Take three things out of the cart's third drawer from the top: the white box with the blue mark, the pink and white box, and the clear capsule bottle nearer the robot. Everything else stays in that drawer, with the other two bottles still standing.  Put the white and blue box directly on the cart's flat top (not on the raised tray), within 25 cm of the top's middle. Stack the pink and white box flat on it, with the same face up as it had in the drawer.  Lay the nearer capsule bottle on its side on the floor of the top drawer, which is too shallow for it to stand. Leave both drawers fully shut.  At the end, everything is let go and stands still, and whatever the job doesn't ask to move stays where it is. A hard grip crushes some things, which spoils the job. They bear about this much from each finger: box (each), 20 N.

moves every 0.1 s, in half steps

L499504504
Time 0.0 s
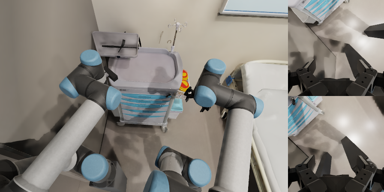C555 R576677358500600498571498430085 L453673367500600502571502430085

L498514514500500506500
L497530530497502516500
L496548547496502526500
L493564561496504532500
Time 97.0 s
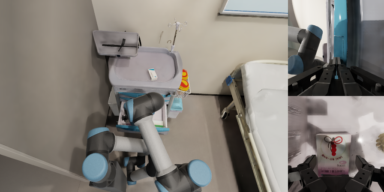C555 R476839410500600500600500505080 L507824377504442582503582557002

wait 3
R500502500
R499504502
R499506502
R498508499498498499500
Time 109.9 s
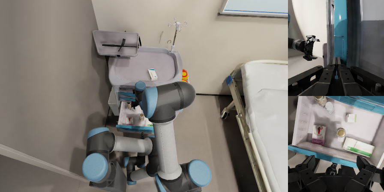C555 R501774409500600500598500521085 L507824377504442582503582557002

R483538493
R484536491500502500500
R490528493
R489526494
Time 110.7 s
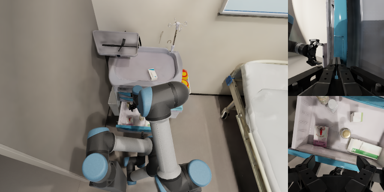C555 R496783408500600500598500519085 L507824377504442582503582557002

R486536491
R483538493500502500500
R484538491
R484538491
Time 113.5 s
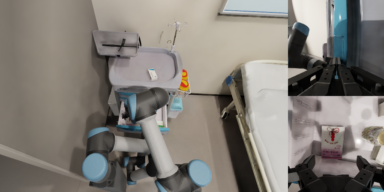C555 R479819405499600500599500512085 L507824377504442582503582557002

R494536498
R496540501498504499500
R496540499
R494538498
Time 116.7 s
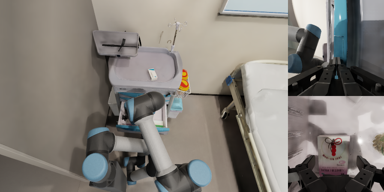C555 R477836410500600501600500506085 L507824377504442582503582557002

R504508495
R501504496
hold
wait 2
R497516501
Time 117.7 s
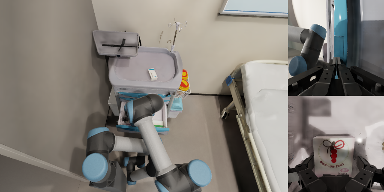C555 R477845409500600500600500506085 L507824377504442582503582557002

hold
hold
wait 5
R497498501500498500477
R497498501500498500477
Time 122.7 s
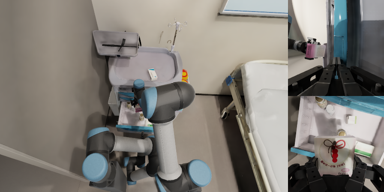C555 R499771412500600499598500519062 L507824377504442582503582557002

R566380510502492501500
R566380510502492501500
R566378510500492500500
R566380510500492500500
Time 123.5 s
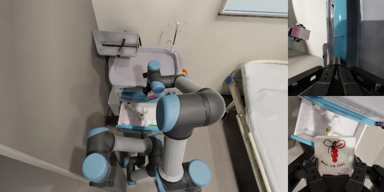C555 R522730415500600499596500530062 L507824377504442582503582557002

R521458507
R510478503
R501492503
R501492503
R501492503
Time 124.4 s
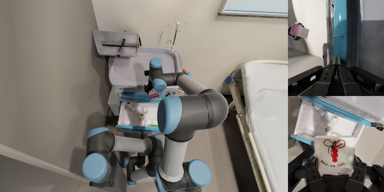C555 R524726415500600500595500530062 L507824377504442582503582557002

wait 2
R500500508
R499500531
R499502563
R501506597
R502512620
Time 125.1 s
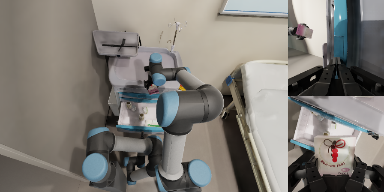C555 R524725428500600500595500530062 L507824377504442582503582557002

R503520637
R504530646
R508538649
R509544643
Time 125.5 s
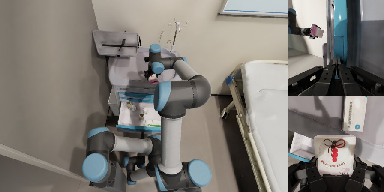C555 R525728454500600501595500530062 L507824377504442582503582557002

R510548633
R511554619
R512554602
R512550581
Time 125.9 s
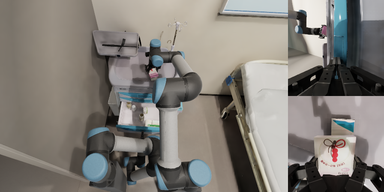C555 R526735474500600501595500530062 L507824377504442582503582557002

R509544557
R506532533
R502522513
R501514503
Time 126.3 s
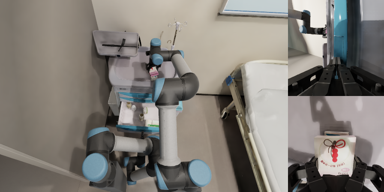C555 R528739482500600501595500530062 L507824377504442582503582557002

R501514498
R501514498
R501514498
R501510498
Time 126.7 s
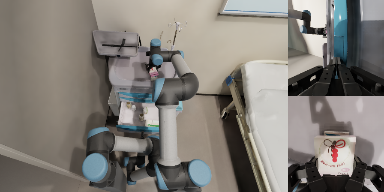C555 R528740482500600500595500530062 L507824377504442582503582557002

R501506498
hold
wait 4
R500504500
R500506500
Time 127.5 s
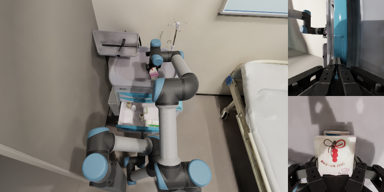C555 R528741482500600500595500530062 L507824377504442582503582557002

R500506500
R500506500
R500506500
R500506500
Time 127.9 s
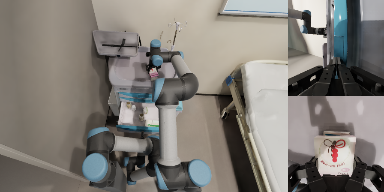C555 R528742482500600500595500530062 L507824377504442582503582557002

R500506500
R500506500
R500506500
R500500500
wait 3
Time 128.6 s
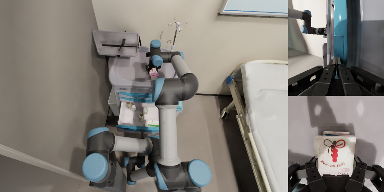C555 R528742482500600500595500530062 L507824377504442582503582557002

R500500500500500500523
R500500500500500500523
R500498500500500500523
R500498500500500500512
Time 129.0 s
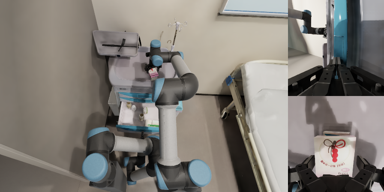C555 R528742482500600500595500530084 L507824377504442582503582557002

R500470492
R498442485
R497414455
R494404431
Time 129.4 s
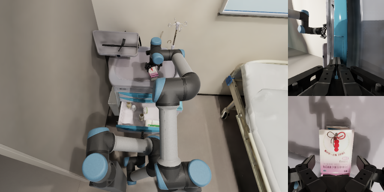C555 R528733477500600499595500530085 L507824377504442582503582557002

R494412427502500501487
R493424443502500501487
R494456473502500501487
R495474488
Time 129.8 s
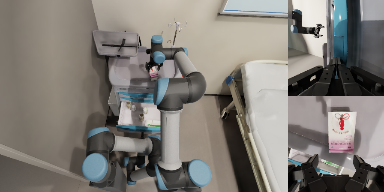C555 R528723468500600499595500530072 L507824377504442582503582557002

R496488499
R494490498
R494490498
R496490501
R497492501
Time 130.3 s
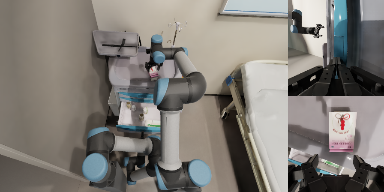C555 R527723468500600500595500530072 L507824377504442582503582557002

R497494501
hold
hold
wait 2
R482514484499496496500
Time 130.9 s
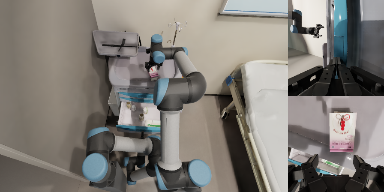C555 R527722468500600500595500530072 L507824377504442582503582557002

R435552442493484487500
R377602379487468475500
R337640319482454463500
R388600364489466474500
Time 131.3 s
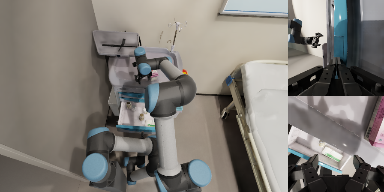C555 R506740446516599494587489549072 L507824377504442582503582557002

R397600342491462470500
R405602315492456466500
R418590334491462468500
R442570350496464472500
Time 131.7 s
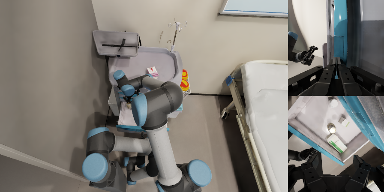C555 R491755417535593495570477568072 L507824377504442582503582557002

R462556368497468476500
R465560363497468476500
R488526439497486489500
R498508485
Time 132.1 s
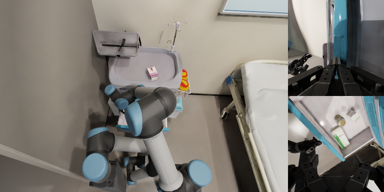C555 R486763400546589500556471577072 L507824377504442582503582557002

hold
R503504499
R503504499
R503504499
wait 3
R504514508499498497500
R508544528490492491500
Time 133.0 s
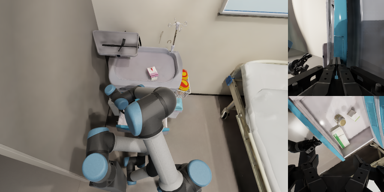C555 R486764400547588499555471578072 L507824377504442582503582557002

R518590556481484481500
R531636575470478474500
R546670580463472470500
R557688572458472468500
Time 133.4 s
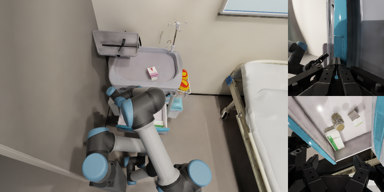C555 R491788413561579492539479590072 L507824377504442582503582557002

R564692556455472471500
R566680537458476474500
R559646521464480480500
R541598509477486486500
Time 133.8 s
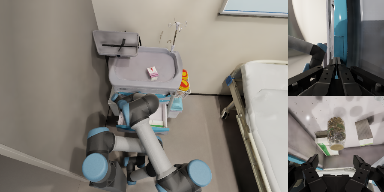C555 R502817419574566484524497597072 L507824377504442582503582557002

R522546503489494494500
R508512500
hold
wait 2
R508532500
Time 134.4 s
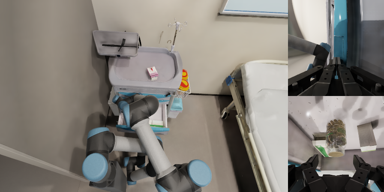C555 R504821419575564483522500598072 L507824377504442582503582557002

R520590496
R525614493
R519578493
R507526498
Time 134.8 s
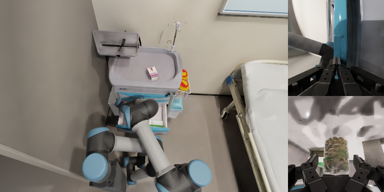C555 R507836418575564483522500598072 L507824377504442582503582557002

hold
hold
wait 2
R500500500500500500460 L508508496500500500533
R500500500500500500460 L515516492500500500533
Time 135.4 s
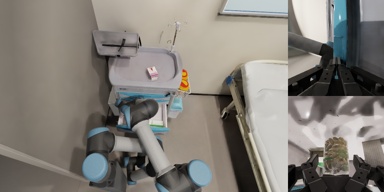C555 R507836418575564483522500598064 L508825377504442582503582557008

R500500500500500500460 L515516492500500500533
R500500500500500500460 L515516492499500502520
R500498500500500500460 L518518491499500502508
R500498500500500500460 L518518491
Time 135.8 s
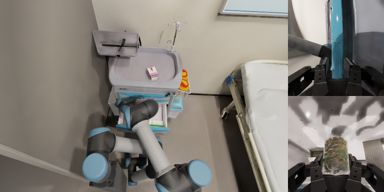C555 R507836418575564483522500598048 L511828376504443582503582557034

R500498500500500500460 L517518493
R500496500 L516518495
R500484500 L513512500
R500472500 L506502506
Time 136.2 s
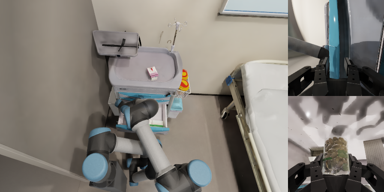C555 R507835418575564483522500598048 L514830375504443582503582557034

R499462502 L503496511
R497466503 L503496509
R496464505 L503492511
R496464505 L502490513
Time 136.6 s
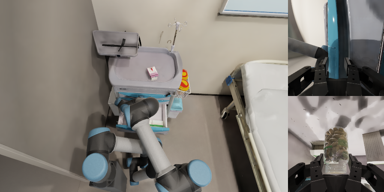C555 R507830418575564483522500598048 L514829377504443582503582557034

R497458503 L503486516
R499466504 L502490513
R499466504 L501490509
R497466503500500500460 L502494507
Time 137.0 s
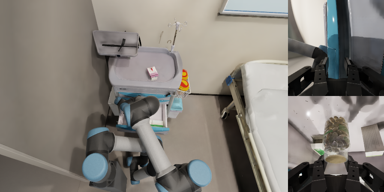C555 R507825418575564483522500598031 L514828379504443582503582557034

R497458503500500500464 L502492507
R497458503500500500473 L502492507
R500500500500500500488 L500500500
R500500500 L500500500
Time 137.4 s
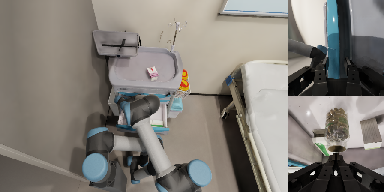C555 R507821419575564483522500598001 L514828380504443582503582557034

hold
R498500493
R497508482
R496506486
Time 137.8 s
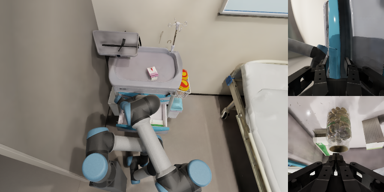C555 R508821418575564483522500598001 L514828380504443582503582557034

R496500499
R496500499
R500482487504508514540
R503466476507518525540
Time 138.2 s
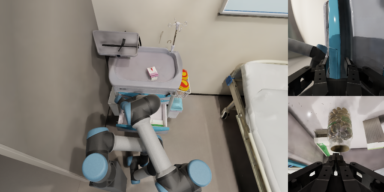C555 R508820417572567481525501597007 L514827380504443582503582557034

R503460476511522537540
R500468485515520538540
R499478491517514539540
R497482495516512536540
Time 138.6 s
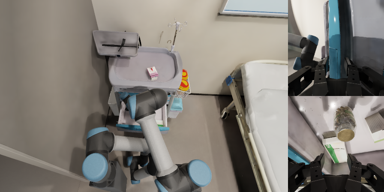C555 R508816413552583480536500593054 L514827380504443582503582557034

R497488497513510533532
R496490499512510529520
R496490499514510529509
R496490501514508529500
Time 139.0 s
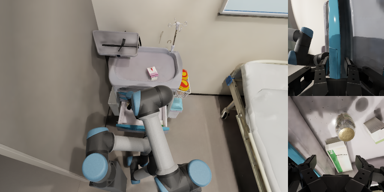C555 R508815412534593484541500591080 L514827380504443582503582557034

R496492499515508532500
R496492501515508532500
R496492499516510535500
R496492501516510536500
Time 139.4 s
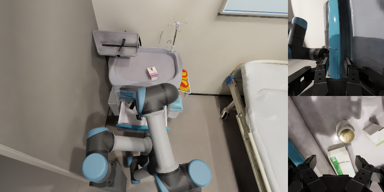C555 R507815411514599492546501589080 L514827380504443582503582557034

R496492501518510537500
R495492503518510535500
R497494503517510533500
R497494503515508532500
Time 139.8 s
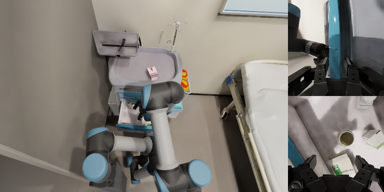C555 R506814411492600502551503586080 L514827380504443582503582557034

R497498501514506529500
R498500499514506529500
R500504500512506527500
R500504500513506525500
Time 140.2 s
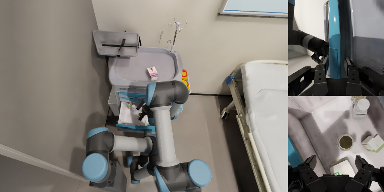C555 R506814411474596511554505584080 L514827380504443582503582557034

R500508500516506530500
R499512502520506536500
R501516504519504531500
R500516506516502522500
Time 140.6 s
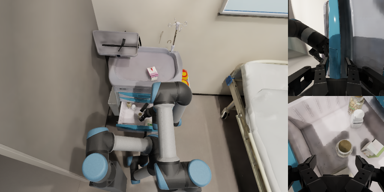C555 R505816412457587523555505583080 L514827380504443582503582557034

R501514504512502514500
R503514505510500514500
R503512505508500513500
R503510505508500509500
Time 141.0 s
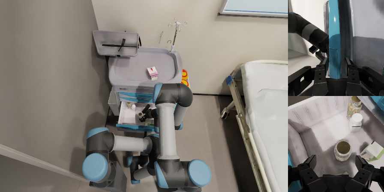C555 R506818413450582528555505584080 L514827380504443582503582557034

R501508504506500506500
R501508504505500506500
R500508506505500506500
R503508505505500506500
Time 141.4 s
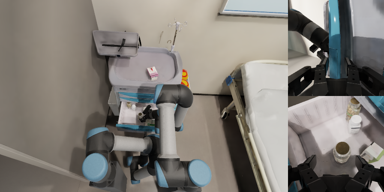C555 R505819414447579531555504584080 L514827380504443582503582557034

R503508505505500504500
R503506503505500506500
R501506504
R501506504503500503500
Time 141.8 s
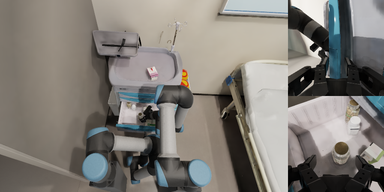C555 R506820414445577533554503584080 L514827380504443582503582557034

R501506504503500503500
R501506503
R501506503503500503500
R501506503505500504500
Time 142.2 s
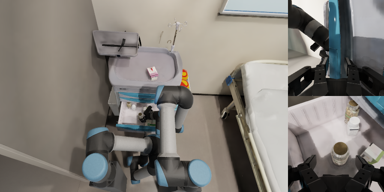C555 R506821415444575535554502584080 L514827380504443582503582557034

R501506503505500504500
R501506503503500503500
R501506504503500503500
R501504503
